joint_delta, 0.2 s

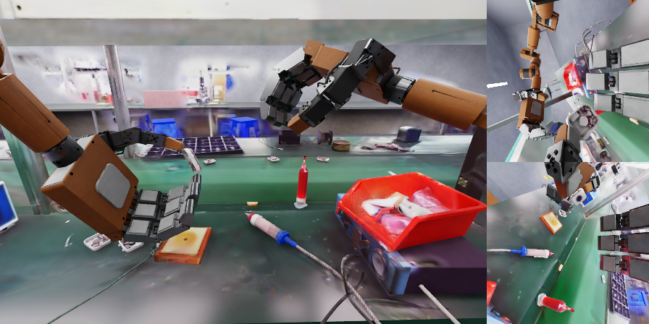R joints 39 52 -7 -98 18 18 120, 513 -90 280, -23 47 -85, -97 -3 25, 69, tips -133 -46 136, -172 -125 132, -147 -153 129, -123 -179 116. L joints -78 67 -145 96 -149 -69 35, 479 115 211, 5 -91 42, -41 -41 -82, 45, tips -132 57 131, -148 119 126, -113 136 127, -89 161 116. Torso joints 205. Base. Camera 72 1 364, 94 0 -35, 0 -100 0

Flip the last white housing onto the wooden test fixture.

R495510503507509502493499t500500500i500500500m499500500r500500500 L500500500500500500500499t500500500i500500500r501499500 B500500500
